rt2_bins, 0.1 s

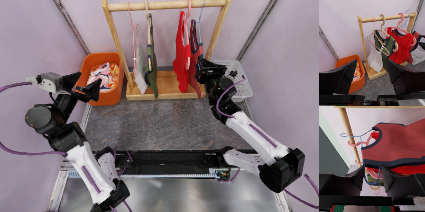R 369 -157 407, 99 3 15, 15 -2 -99, 48. L 227 293 478, 91 -33 24, -33 -94 -6, 85. Camera -111 14 855, 49 3 -87, 1 -100 -3

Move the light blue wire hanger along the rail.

0 130 128 124 128 128 129 244 128 128 128 128 128 128 0
